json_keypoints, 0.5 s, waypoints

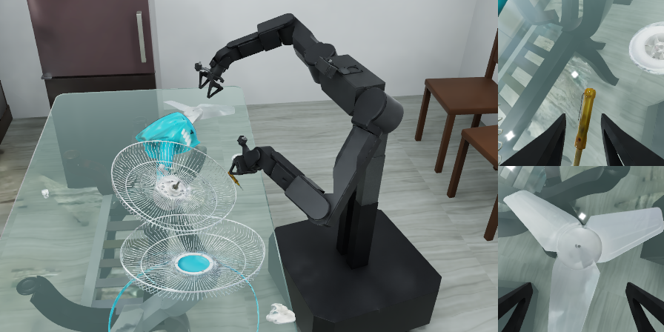R 357 -633 118, 55 5 -84, 10 -100 0, 99. L 393 -97 37, 44 -56 -70, -90 -31 -31, 36. Camera 907 1487 1201, -28 -78 -56, -94 34 0
{"right": {"points": [291.1, -639.3, 217.9, 351.1, -574.1, 117.4, 362.5, -692.8, 118.0]}, "left": {"points": [340.8, -29.7, 121.6, 368.0, -105.8, 28.4, 418.6, -88.2, 45.9]}}

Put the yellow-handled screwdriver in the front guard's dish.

{"right": {"points": [291.1, -639.3, 217.9, 351.1, -573.9, 117.3, 362.5, -693.0, 117.9]}, "left": {"points": [348.9, -47.4, 104.5, 374.7, -122.9, 10.7, 425.3, -106.2, 27.8]}}
